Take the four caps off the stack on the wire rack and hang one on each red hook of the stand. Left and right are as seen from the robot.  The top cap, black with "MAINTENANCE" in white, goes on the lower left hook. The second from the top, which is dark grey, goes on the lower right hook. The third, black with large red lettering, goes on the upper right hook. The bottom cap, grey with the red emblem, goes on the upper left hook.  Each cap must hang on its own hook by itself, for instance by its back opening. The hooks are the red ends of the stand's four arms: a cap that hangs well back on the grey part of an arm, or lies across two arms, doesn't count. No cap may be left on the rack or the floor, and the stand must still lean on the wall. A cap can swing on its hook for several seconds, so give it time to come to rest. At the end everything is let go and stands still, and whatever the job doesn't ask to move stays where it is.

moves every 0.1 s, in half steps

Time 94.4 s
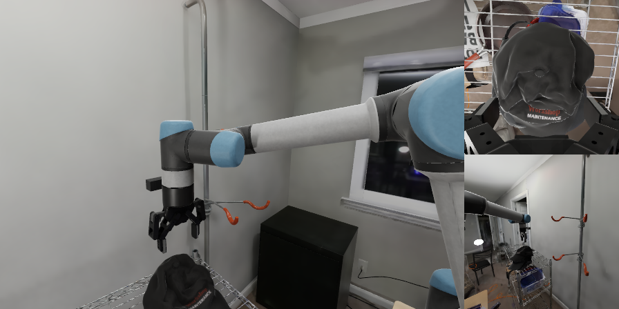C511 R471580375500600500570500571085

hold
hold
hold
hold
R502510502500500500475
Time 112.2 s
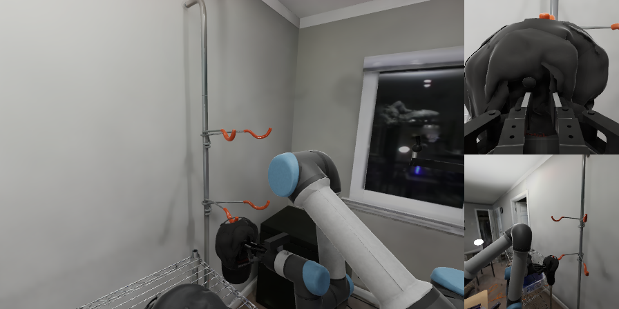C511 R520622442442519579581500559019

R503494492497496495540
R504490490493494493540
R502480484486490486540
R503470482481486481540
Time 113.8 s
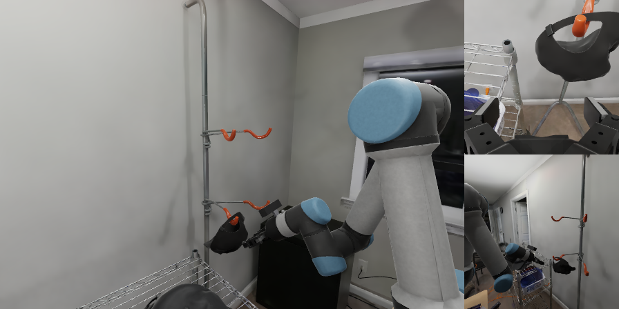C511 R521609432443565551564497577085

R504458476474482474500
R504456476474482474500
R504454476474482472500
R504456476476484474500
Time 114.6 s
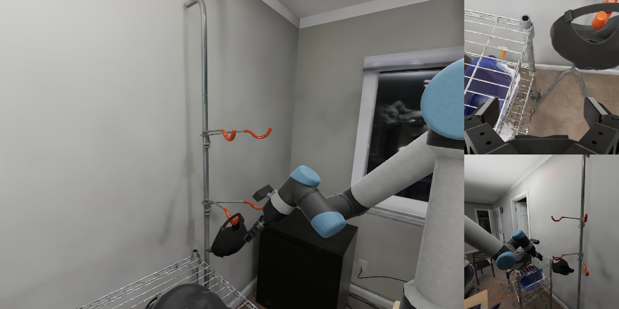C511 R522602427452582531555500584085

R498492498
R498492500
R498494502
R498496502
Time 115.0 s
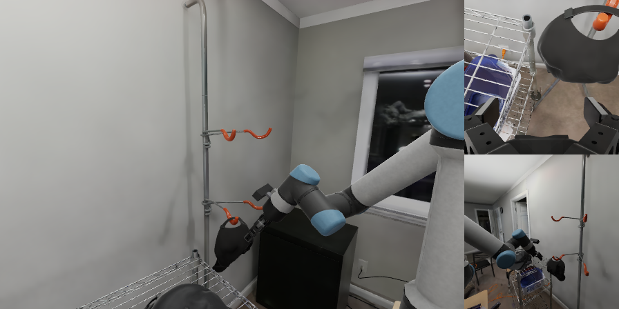C511 R522601427452582531554500584085

hold
hold
R494500497498500500500
R474504488495498493500
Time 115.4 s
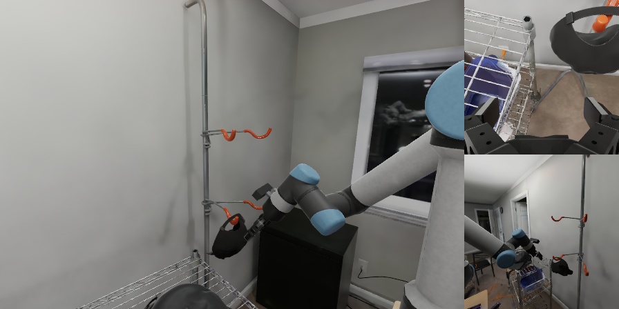C511 R521601427452582531554500584085

R446506471490494486500
R411512448486490475500
R379514420483484465500
R352512386485480455500
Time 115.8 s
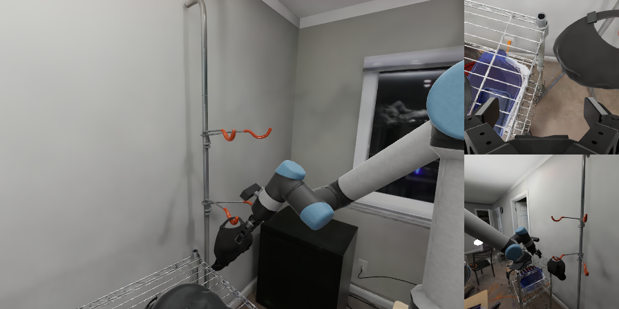C511 R512601422458587525550500587085

R335508351488476448500
R328502315493472440500
R368500348495478453500
R374494324502474450500
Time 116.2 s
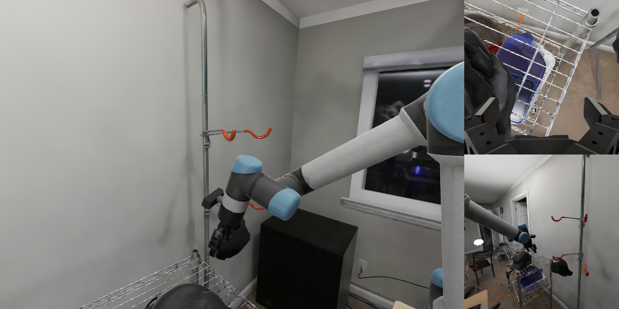C511 R492601404475595518540493591085

R384486306508472451500
R388478282514470448500
R398472270520468450500
R417470279523468455500
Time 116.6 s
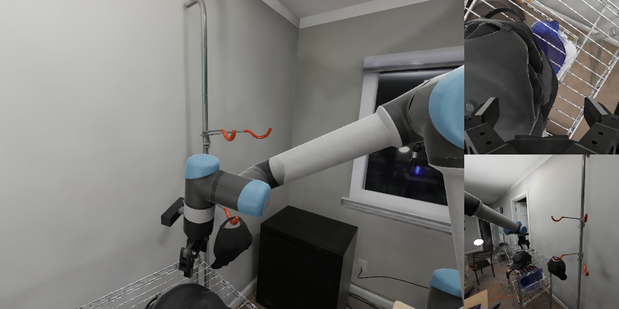C511 R479598379493598520526482595085

R437472306522472463500
R458478352518478473500
R475488401513486482500
R489496444508492489500
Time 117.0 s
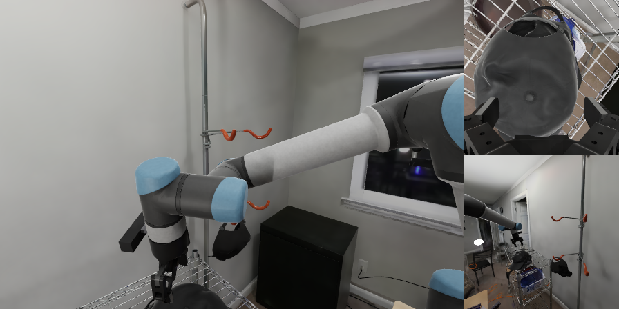C511 R472595360502596528514472595085

R494502471503496494500
R498504488
R501506494
R500506498
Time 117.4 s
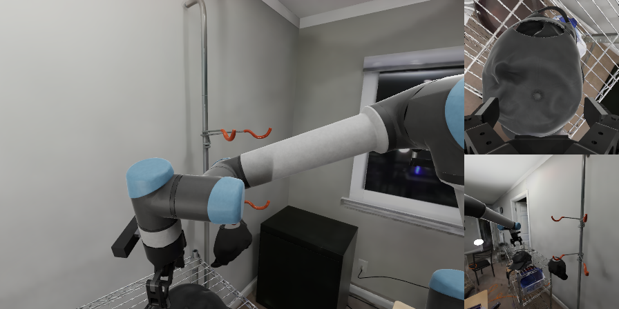C511 R472594357503596529512471595085

R500508500
R500506500
R500504500
hold
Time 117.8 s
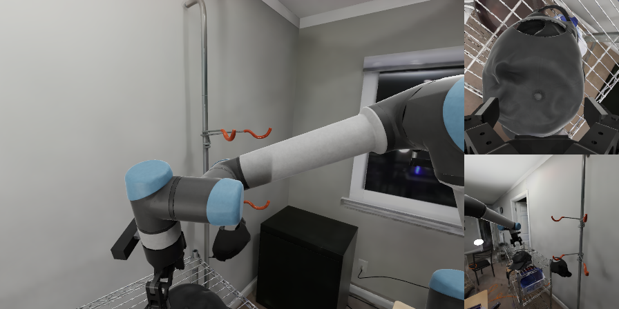C511 R472595357504596529512471595085

hold
hold
hold
hold
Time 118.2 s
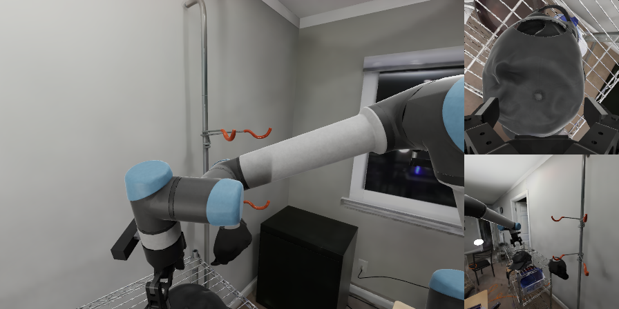C511 R472595357504596528512471595085

hold
hold
hold
hold
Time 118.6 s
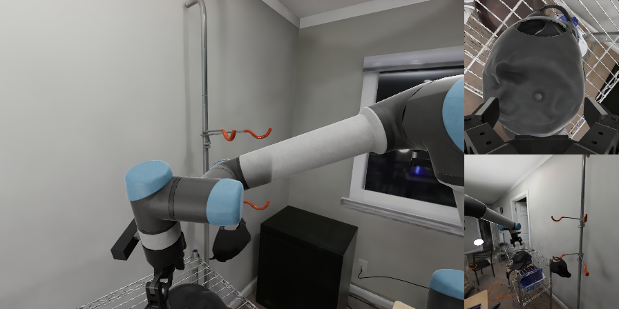C511 R472595357504596528512471595085

hold
hold
hold
hold
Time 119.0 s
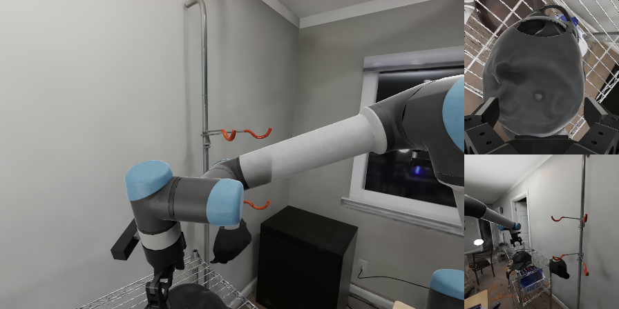C511 R472595357504596528512471595085

hold
hold
hold
hold
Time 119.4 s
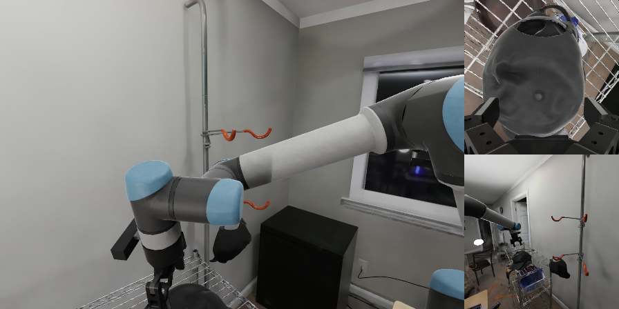C511 R472595357504596528512471595085

hold
R499510504502500500475
R499522506502500498475
R499534508504500499475
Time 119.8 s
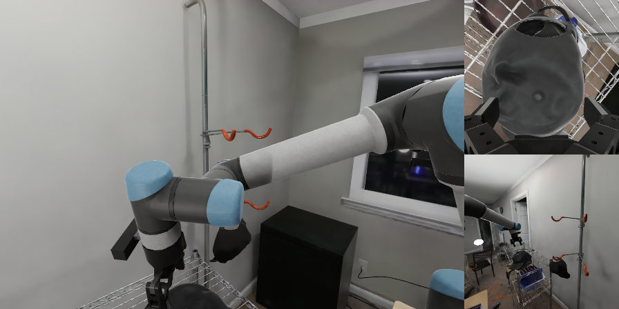C511 R472595357503596529512471595080

R498544510
R498550510502500498485
R498546510
R500544510
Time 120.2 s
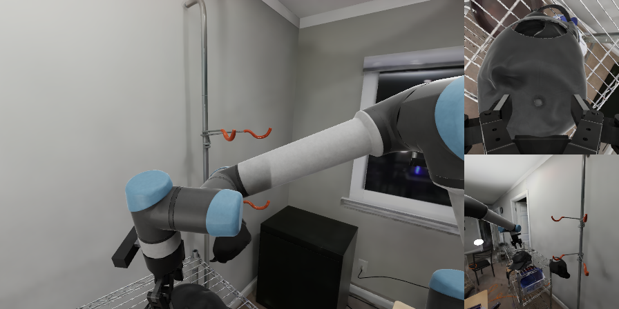C511 R471600358503595530512470595060

R500544510503500496500
R500542510
R500542510
R500540510
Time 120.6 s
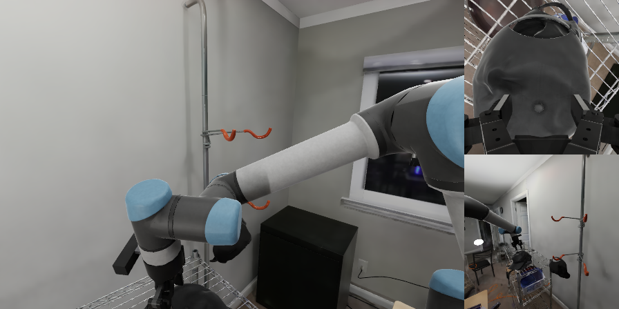C511 R471604359504595531512469594060

R501536508
R501534508
R501530508
R503528509
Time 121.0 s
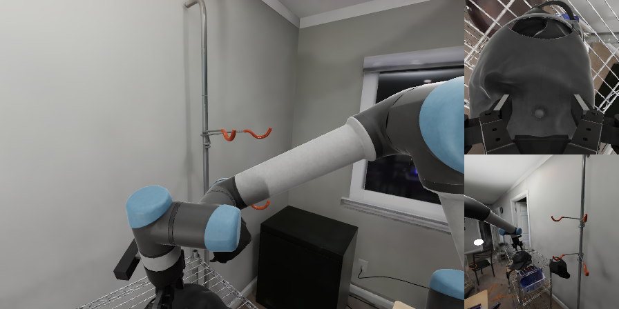C511 R471607360504595531512469594060

R503526509
R503526509
R503524507
R501522506
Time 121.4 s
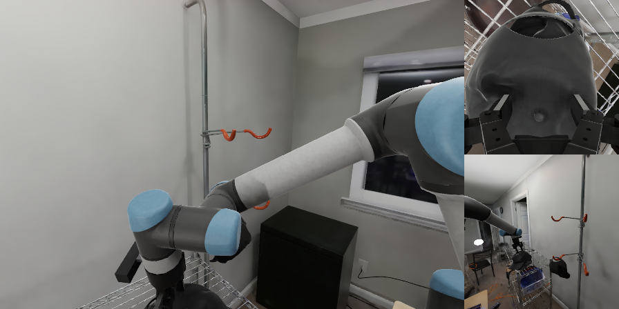C511 R471609361504595531512469594060

R501520506
R501520506
R501518506
R503518505
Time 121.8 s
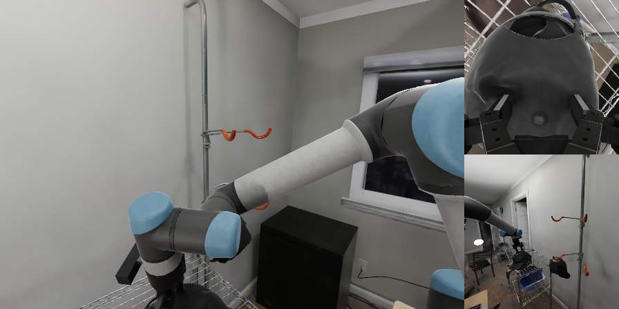C511 R471610361504595531512469594060

R503518505
R503518505
R501518504
R501518504
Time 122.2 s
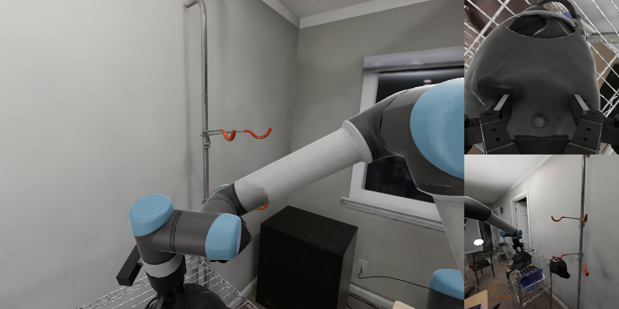C511 R471611361504595531512469594060

R501518504
R501518504
R503518505
R503518507
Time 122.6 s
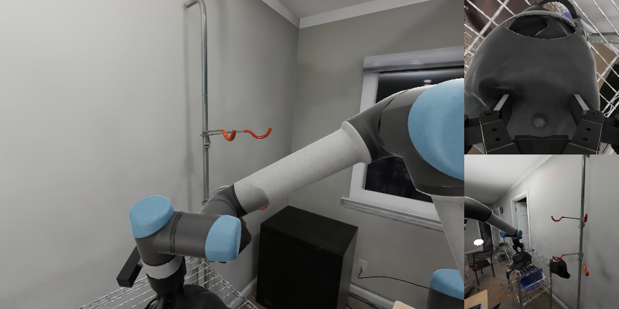C511 R471612362504595531512469594060

R503516505
R503514505
R503514505
R504512503
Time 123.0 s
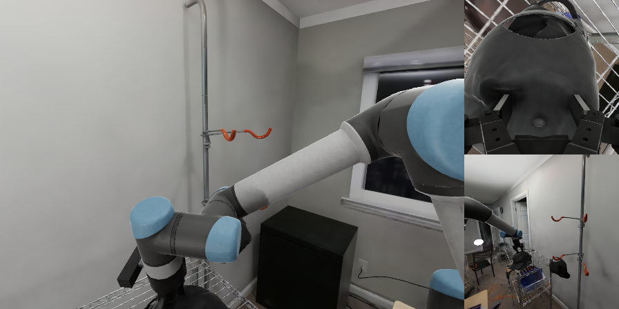C511 R471613362504595531512469594060

R504512503
R502510502
R502508502
R502504500
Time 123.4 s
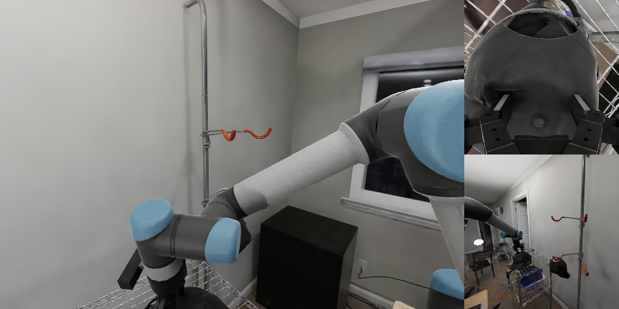C511 R472614362505595531512469594060

hold
hold
hold
hold
R500498500500500500460
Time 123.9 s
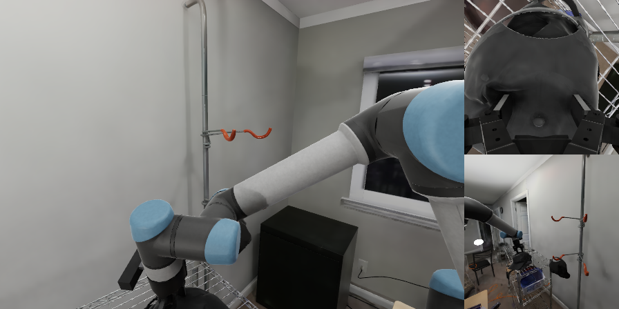C511 R472614362505595531512469594060

R500498500500500500460
R500498500500500500460
hold
R498498500500500500460
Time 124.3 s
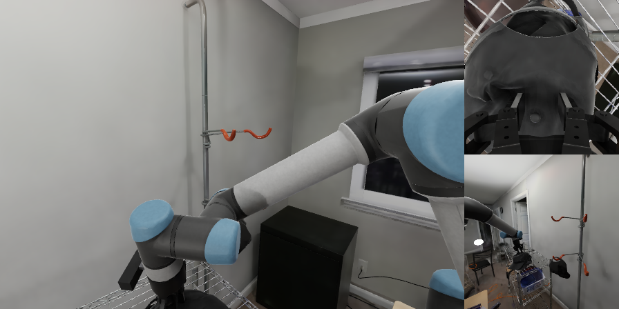C511 R472614362505595531512468594035

R498498500500500502465
R498498500500500502478
R498498500500500502478
R498498500500500502478
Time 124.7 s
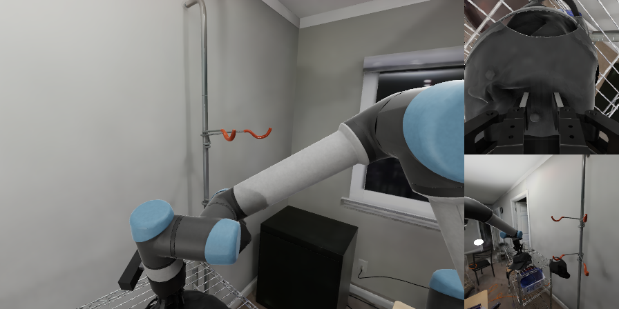C511 R472614362505595531512469594022

hold
hold
hold
hold
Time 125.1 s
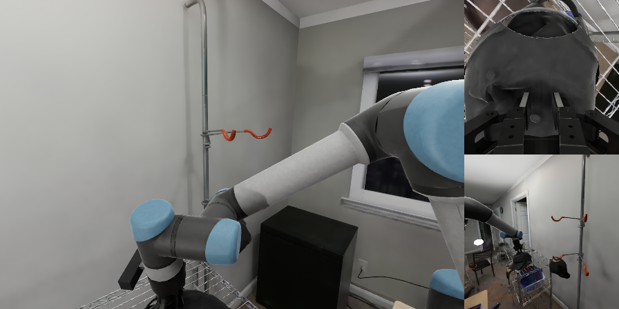C511 R472614362505595531512469594022

R500488500
R502476500
R504464501
R504456501
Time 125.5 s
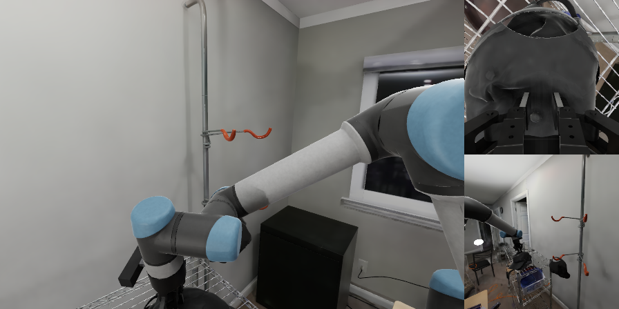C511 R472613362504595531512469594022

R504458501
R504456501
R504454501
R504452501
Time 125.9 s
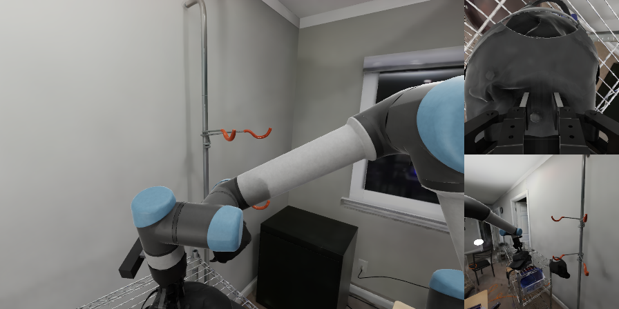C511 R473607362504595531512469594022

R504450501
R502454500
R502454500
R502452500
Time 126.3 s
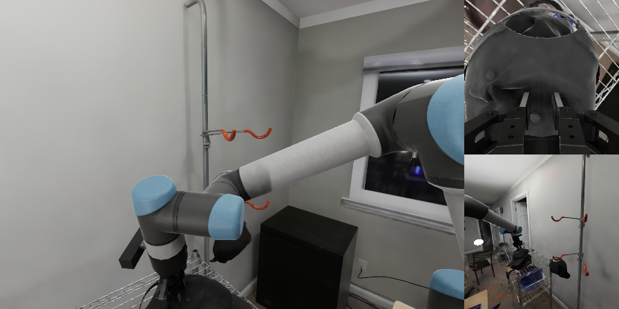C511 R473602362504595531512469594022

R504450501
R504448501
R504454501
R502466500
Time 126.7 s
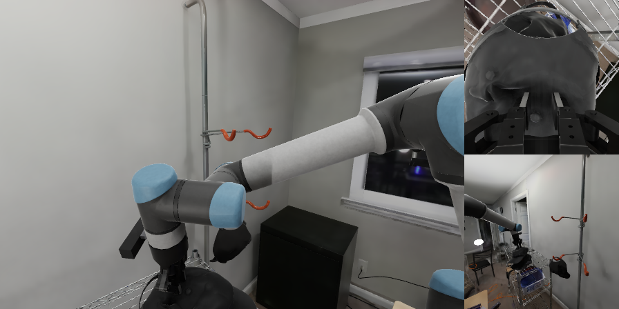C511 R474596362504595531512469594022

R500476500
R500486500
R500492500
R500494500
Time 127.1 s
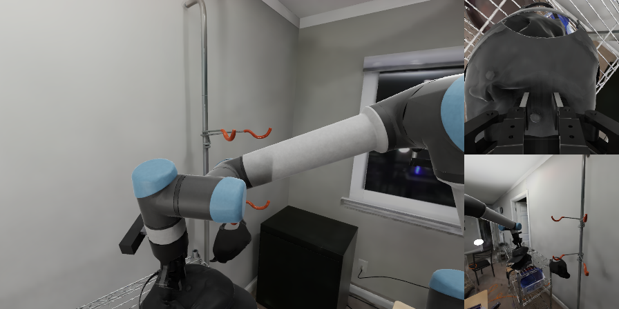C511 R474594362504595531512469594022

R500496500
R500496500
hold
hold
hold
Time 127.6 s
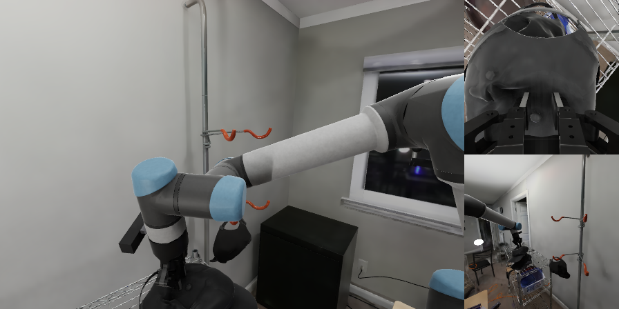C511 R474594362505595531512469594022

R503498509
R515492531496502501490
R536482566487506506490
R564470607480510511490
R593460644471514518490
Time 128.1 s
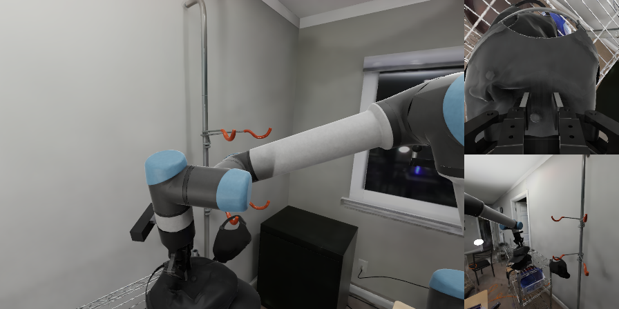C511 R477592369503596527514473595022

R623450671468516525490
R649442687465516533490
R673436691467516543490
R639450645476512537490
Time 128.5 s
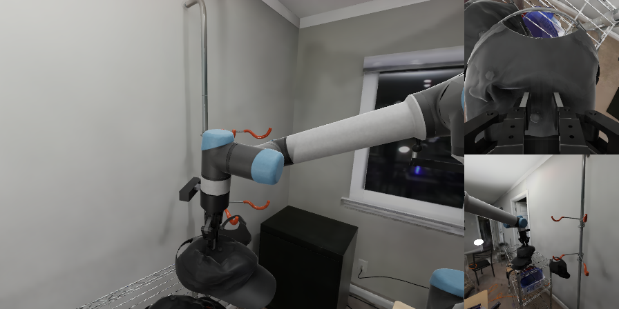C511 R494584391493599513523489597022

R651448637481512544490
R660448626486512548490
R675446624493512556490
R686444618503512561490
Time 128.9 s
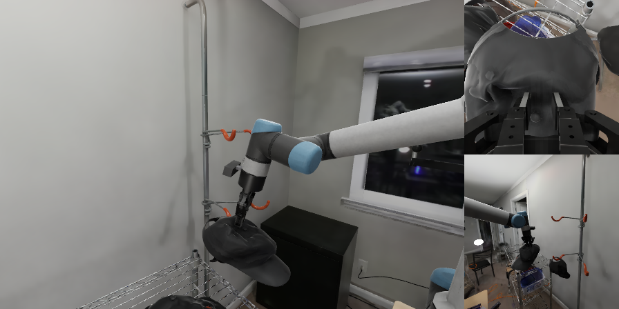C511 R513577407474596507529501596022

R684448604513512563490
R673452588523512562490
R657460571530512557490
R635468555533510550490
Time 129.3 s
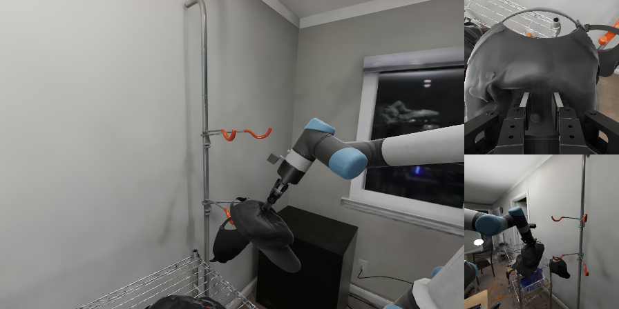C511 R534571419451586515533503594022

R613476544534510540490
R588484532530508531490
R563490522523506520490
R539496512516504513490
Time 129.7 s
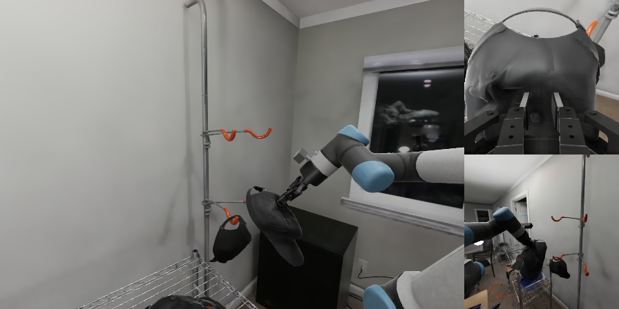C511 R546568424440575527537496593022

R521500507509502507490
R512504504505500505490
R506504501
R502504500
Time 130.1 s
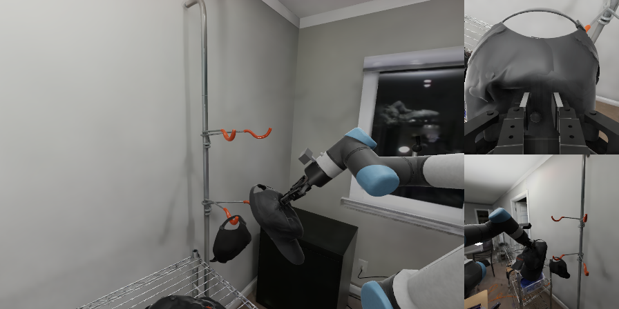C511 R548568424438573530537494593022

R500504500
R500504500
hold
hold
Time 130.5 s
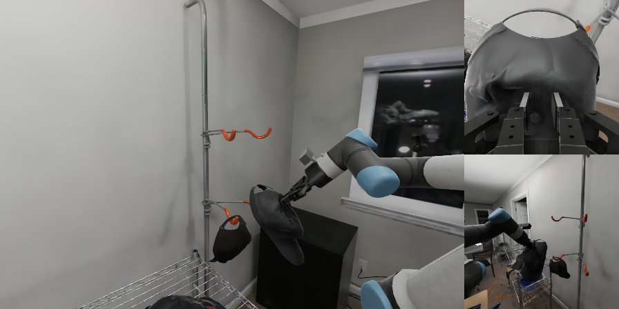C511 R548568424438572530537494593022

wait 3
R501502508
R501506531500502502490
R504512565501504506490
R510520607500508510490
R517534648501510516490
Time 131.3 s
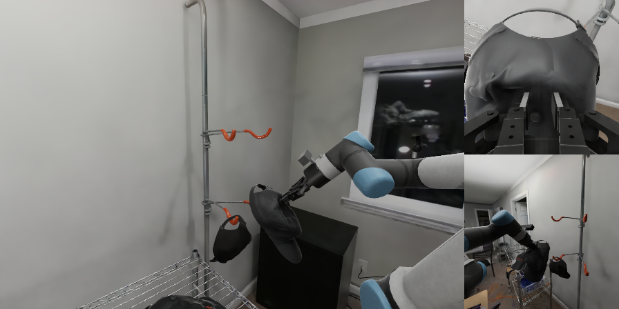C511 R548570431437571531539495592022

R530550683503512521490
R545568707505512523490
R561588720506514525490
R579606721508514528490
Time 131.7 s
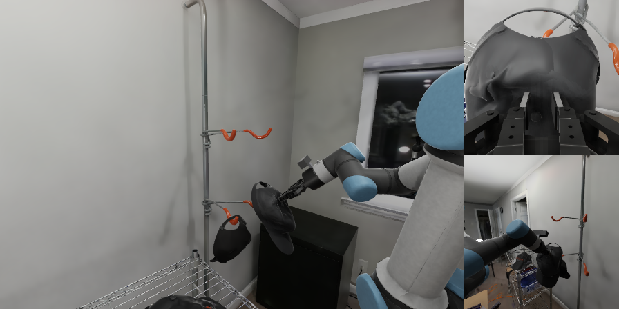C511 R552578454432565535544497590022

R593624711510516528490
R577600656509512522490
R582606638509512520490
R584610620509510520490
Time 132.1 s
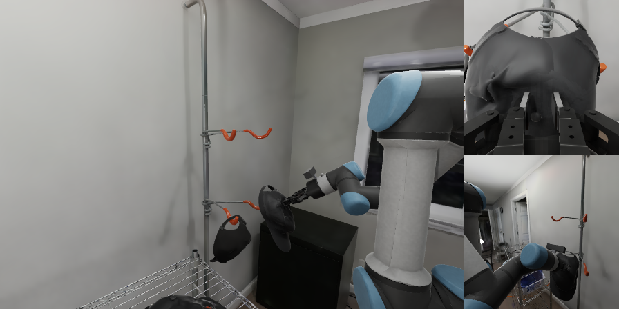C511 R562591475428557541549499587022

R590616611509510520490
R588616597509510518490
R579604577508510515490
R560580554506508511490
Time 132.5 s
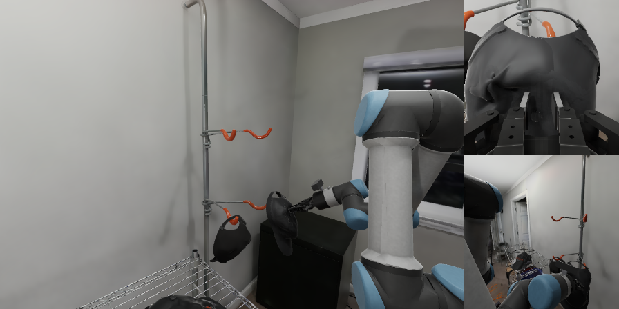C511 R572604487426550546553500585022

R539552532505504507490
R523530520
R513514510
R507506507
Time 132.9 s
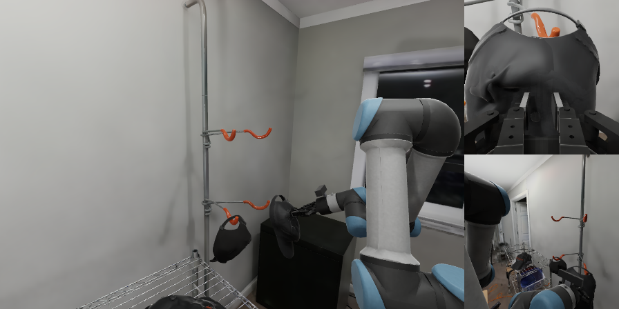C511 R576609490426547547554500584022

R503502505
R501500504
hold
hold
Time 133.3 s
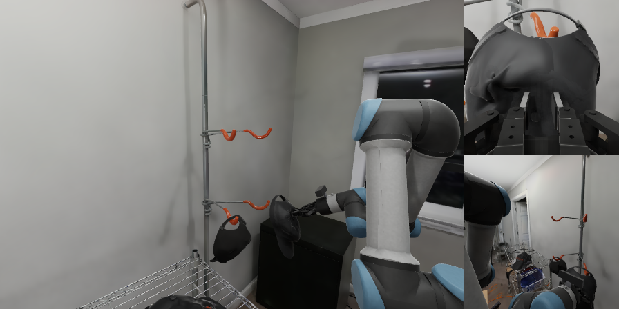C511 R576610491426547548554500584022

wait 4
R493502507
R483504516
R476508525
R471510530
R468510534
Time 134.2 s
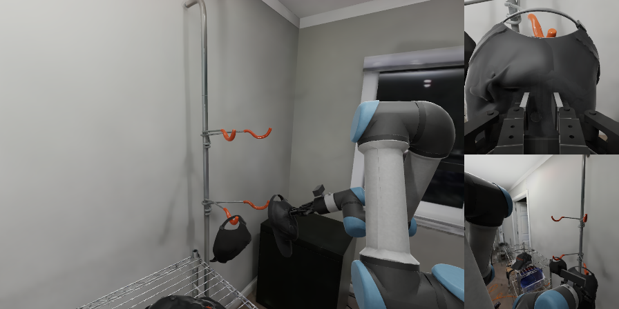C511 R574610493426547548554500584022

R466512533
R466512535
R471510528
R471512528
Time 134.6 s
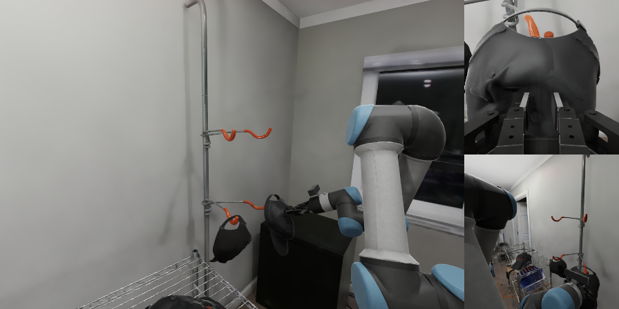C511 R571611497426547548554500584022

R469512528500502502490
R469514530
R467516531
R469516530
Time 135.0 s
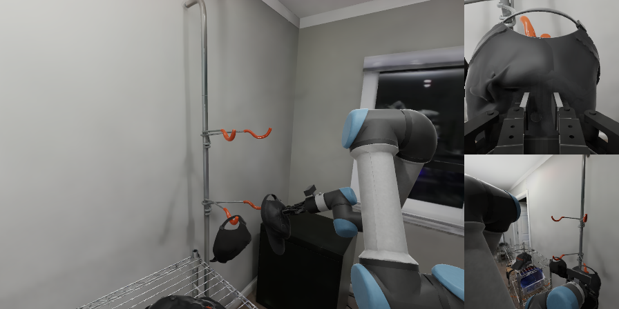C511 R568613501426546548554500584022

R472522524502500502490
R477528519503500505490
R479534515505500507490
R482538511505500509490
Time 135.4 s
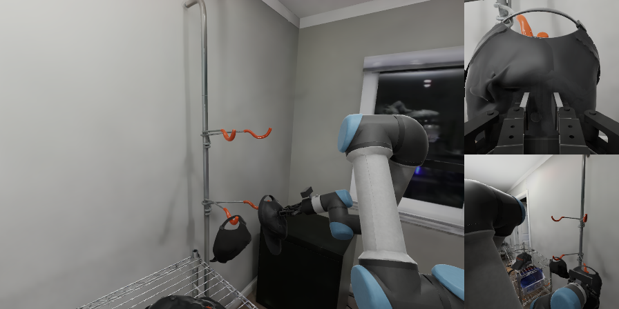C511 R565616504425545549555500584022

R485530508505500507490
R485530506505498509490
R485528506505498509490
R485526504505498509490
